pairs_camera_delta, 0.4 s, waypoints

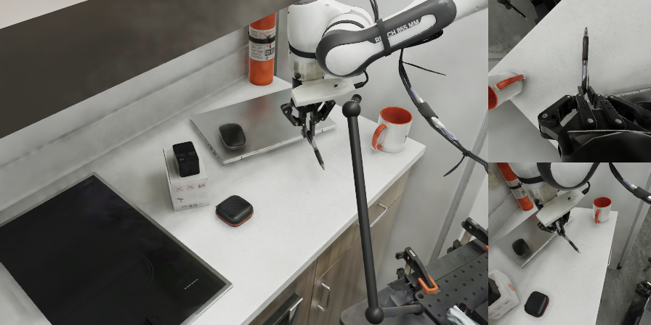R 160 -80 1193, 9 76 65, -98 19 -9, 13. Camera 812, 0 -76 -65

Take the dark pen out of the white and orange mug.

position x=-61 y=+44 z=+5 rotation rx=-5.8 ry=-8.1 rz=-4.7 grip=-13
